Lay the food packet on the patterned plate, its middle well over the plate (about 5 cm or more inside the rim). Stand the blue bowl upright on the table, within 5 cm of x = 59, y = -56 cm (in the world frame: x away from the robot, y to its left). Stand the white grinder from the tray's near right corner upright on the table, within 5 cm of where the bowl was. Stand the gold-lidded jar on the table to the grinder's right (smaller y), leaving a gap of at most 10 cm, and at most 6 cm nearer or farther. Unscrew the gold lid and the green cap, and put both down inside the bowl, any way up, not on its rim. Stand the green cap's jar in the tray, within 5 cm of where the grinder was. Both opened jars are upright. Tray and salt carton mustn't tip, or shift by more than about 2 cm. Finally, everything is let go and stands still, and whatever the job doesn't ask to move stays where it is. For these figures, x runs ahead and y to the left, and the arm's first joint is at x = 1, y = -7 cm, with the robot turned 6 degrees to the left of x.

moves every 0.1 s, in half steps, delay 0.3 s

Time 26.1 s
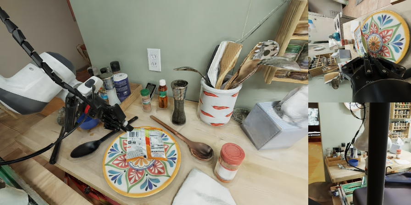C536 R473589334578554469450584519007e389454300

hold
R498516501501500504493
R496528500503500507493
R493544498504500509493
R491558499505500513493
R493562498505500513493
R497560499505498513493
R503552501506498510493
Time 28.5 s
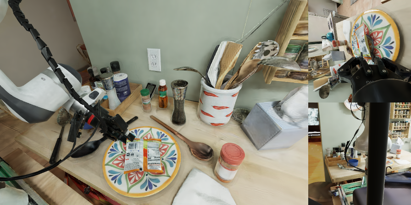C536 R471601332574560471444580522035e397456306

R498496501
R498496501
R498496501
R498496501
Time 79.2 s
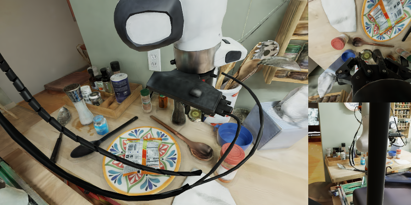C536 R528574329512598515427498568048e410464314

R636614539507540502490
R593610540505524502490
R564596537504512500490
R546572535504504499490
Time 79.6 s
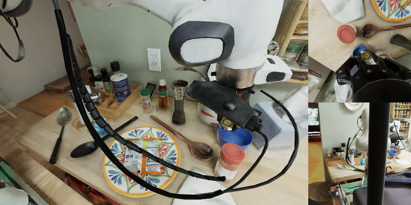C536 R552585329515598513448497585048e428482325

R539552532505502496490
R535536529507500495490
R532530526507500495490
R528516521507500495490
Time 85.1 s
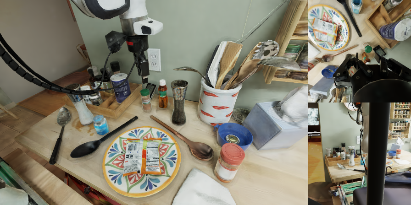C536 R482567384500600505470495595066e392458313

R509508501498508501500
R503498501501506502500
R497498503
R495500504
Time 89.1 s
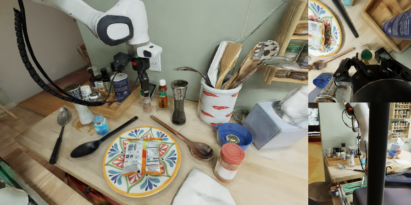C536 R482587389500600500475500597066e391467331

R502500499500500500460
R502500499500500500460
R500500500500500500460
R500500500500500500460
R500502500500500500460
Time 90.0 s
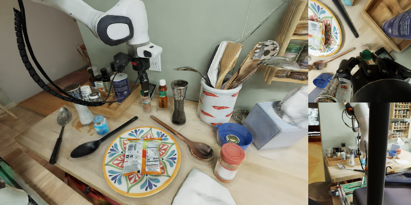C536 R482587389500600500475500597042e391467331

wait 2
R496476501
R494452500499502498490
R467404498499506498490
R440360496498512501490
R396336492499516503490
R364332489502518506490
R331366487506520509490
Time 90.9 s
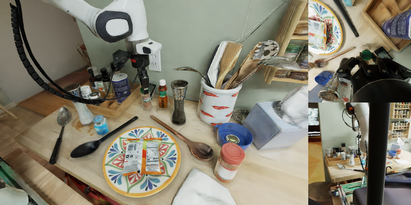C536 R482582389502600499474501597042e391465327

R309402490509520512490
R310480494508520510490
R323542499505520507490
R376606496501518504490
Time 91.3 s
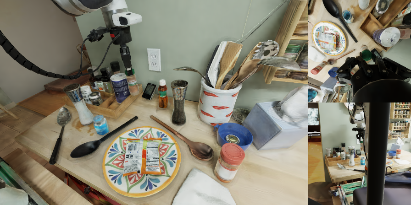C536 R465560390504600497480504598042e391455305

R428648496497518499490
R474642493497514497490
R499622496494514496490
R513586501494510496490
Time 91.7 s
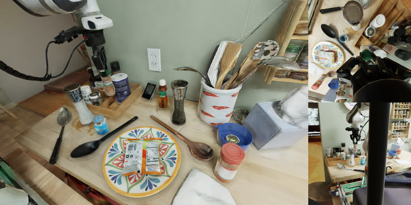C536 R440563391499600502486498599042e396454288

R517558506496506495490
R517532506497504497490
R515516505
R514506503
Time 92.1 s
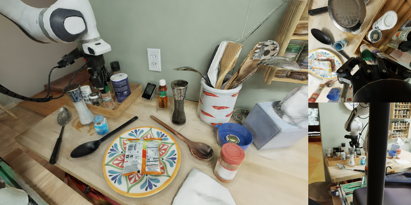C536 R436581389499600501490499600042e393454297

R512500504
R512500504
R510500504
R509500505
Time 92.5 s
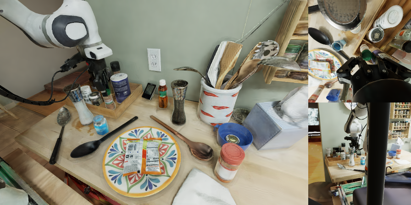C536 R437584390500600500491500600042e391454301

R507500506
R503500503
hold
hold
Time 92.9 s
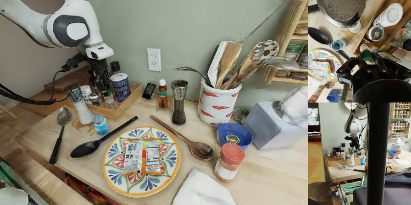C536 R438584390500600500492500600042e391454302

hold
hold
hold
hold
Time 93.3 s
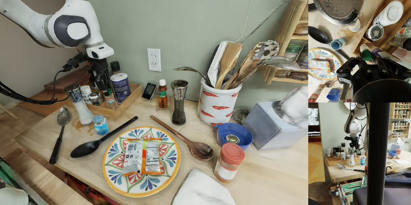C536 R439584390501600500492500600042e390454303

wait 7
R500502500
R499508498
R499512498
R499514496
R499514496500490500490
R500514496499480498490
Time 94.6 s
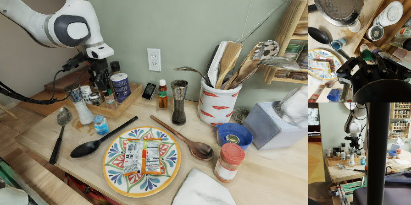C536 R438584390500600499492501600042e390454303

R501514497499458498490
R501514497501440497490
R501514497501422497490
R501514497501412497490
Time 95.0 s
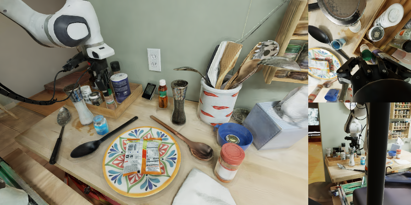C536 R438584390499600500487500599042e390454303

R501514497501402497490
R502514499501396497490
R500514500501394497490
R500514500502394499490
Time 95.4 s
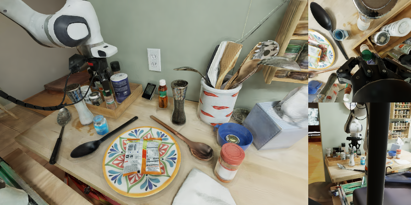C536 R438584390499600499451500587042e390454303

R500514500504392499490
R500514500504392499490
R500514500503392497490
R498514501503392497490
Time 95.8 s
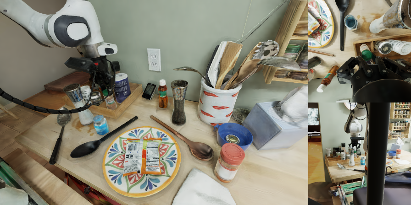C536 R438584390499600499417500556042e390454303

R498514501503394497490
R498514501503396497490
R500514500504406499490
R500514500504414499490
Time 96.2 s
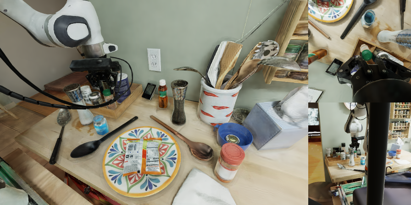C536 R438584390499600499400499498041e390454303

R501504502504442499490
R501494502503466497490
R501482502501484497490
R501472502501490497490
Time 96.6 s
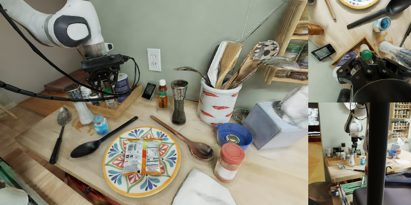C536 R438584390499600499410499456041e390454303

R502456499501494497490
R502442499
R502440499
R501442497
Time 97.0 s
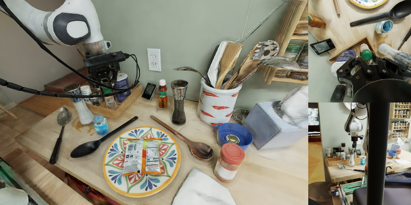C536 R438582390498600500417499445041e391454301

R499462498
R499482498
R499496498498502494490
R501504497497502493490
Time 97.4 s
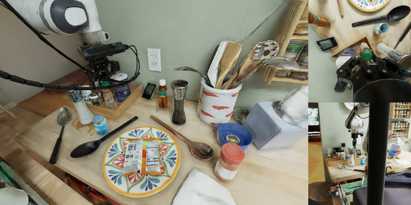C536 R438573391498600501418498443041e393454294

R501506497497502493490
R502506499497502493490
R502506499498502494490
R501508497
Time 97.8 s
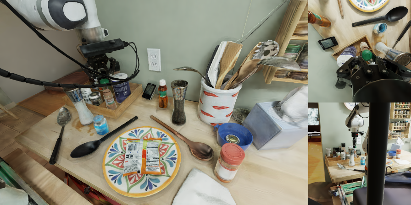C536 R438571390497600501418498442041e394453292

R501508497
R501508497
R503506501
R501504504
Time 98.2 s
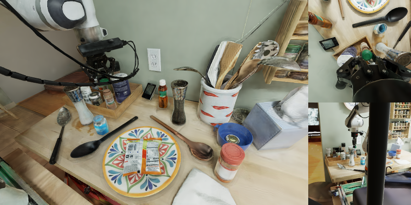C536 R438571390500600500418500443042e394453292

R501502504
R502500506
R501500504
hold
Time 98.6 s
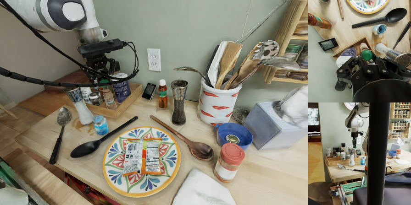C536 R438572390500600499418499443042e394453292

hold
hold
hold
R512484491501506502490
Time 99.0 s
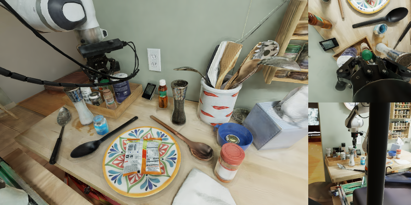C536 R438572390500600500418500443042e394453292

R523470482501512502490
R560458457503522501490
R590446434503530501490
R617444410505550502490
R632448398508568503490
R638456392509576505490
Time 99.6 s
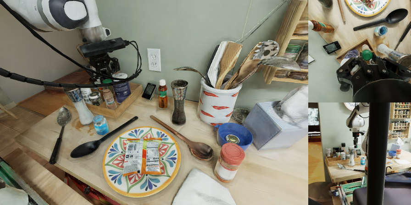C536 R444570388501600501414502449042e394453290

R640466391506576504490
R638472393506572504490
R638478398504568505490
R640482403504566505490
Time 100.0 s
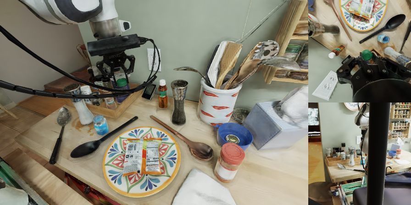C536 R465565373502600505402503479042e396454282

R646486408504566505490
R655492413503570503490
R662496416501574502490
R670504419497572499490
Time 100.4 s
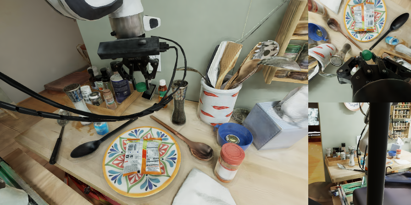C536 R486562356503600509401502514042e397454281

R677510421495568498490
R683524430490558497490
R684536438491548499490
R682558460493544503490
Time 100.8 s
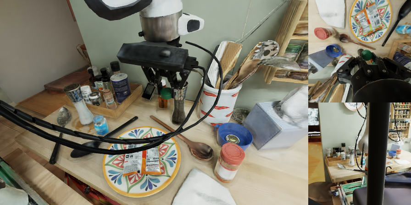C536 R508561342505599514414497552042e399456295

R679576480496546506490
R673596498500552506490
R667610513502558506490
R631630526501548504490
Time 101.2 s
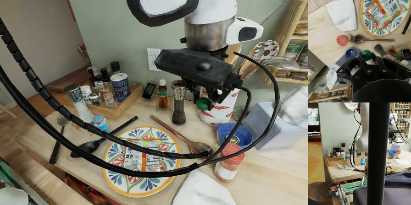C536 R533565330511599511434499575042e411466317

R598642534501536504490
R562626538501520504490
R546600535503510501490
R537570533
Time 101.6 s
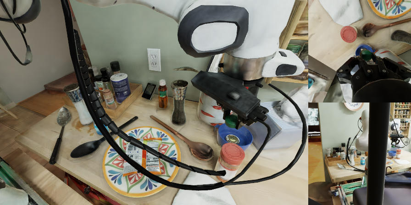C536 R553583328512599508457497590042e430485326

R531548531
R526534528
R524530527
R521518526
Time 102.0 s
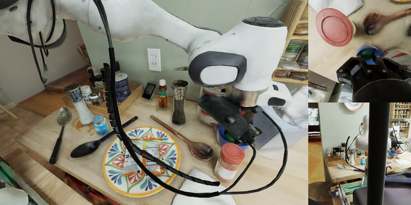C536 R558601329510599506463498593042e438497329

R520508524
R518498523
R516492524
R515492522
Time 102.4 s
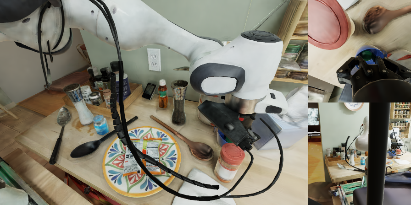C536 R559606330510599507463498593042e440500329

R513492523
R511494517
R507498512
R502500506
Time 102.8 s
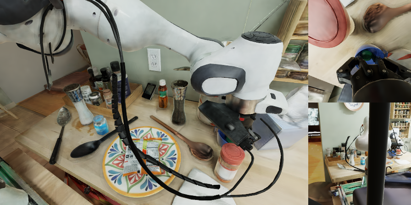C536 R560606331511599507463497593042e440501329

hold
hold
R496500500
R496498500
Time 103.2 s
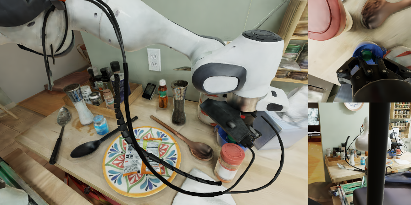C536 R562605333512599509463496593042e441502329

R496498500
hold
hold
R497498499500500500514
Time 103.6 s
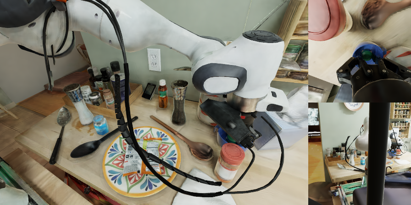C536 R561606333511599509463496593042e441502329

R497498499500500500506
R497498499500500500506
hold
hold
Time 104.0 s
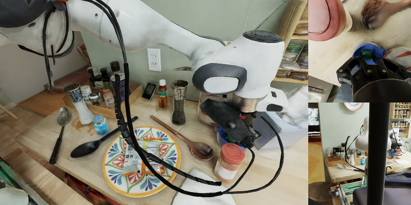C536 R561606333511599509463496593044e441502329

hold
hold
hold
hold
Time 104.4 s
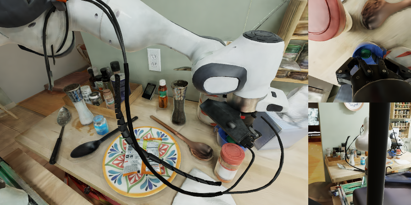C536 R561606333511599509463496593047e441502329

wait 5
R496478500
R492460497
R485428495
R478402494
R445376496498500501525
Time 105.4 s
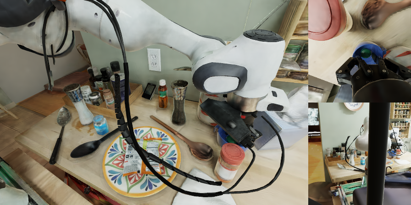C536 R562605333511599509463496593047e440501328

R411360499496500501525
R382376484497500503539
R363400470500500504530
R386428468501500504521
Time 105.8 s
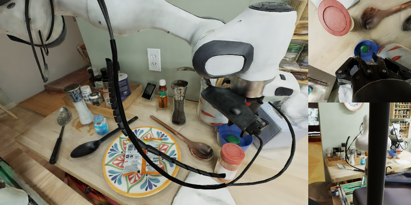C536 R560591332513599509463496593054e436494328

R418446472501500502512
R455468484
R479482491
R494494496
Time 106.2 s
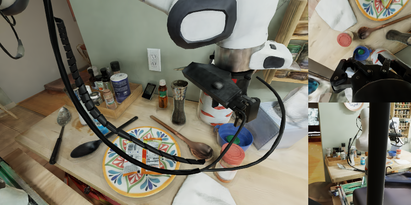C536 R545575329511599509463496593087e423478326

R503500497494500496500
R507500495494500496500
R509498496493500494500
R507496497494500496500
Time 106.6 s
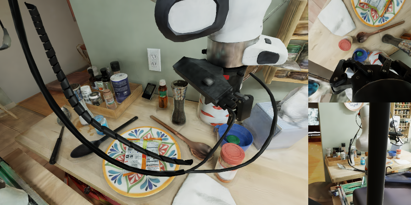C536 R540572328509599511463493593089e419473323

R504498500
hold
hold
hold
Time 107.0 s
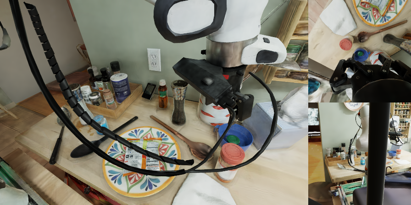C536 R541572328511599509463496593089e419473323

hold
hold
hold
hold
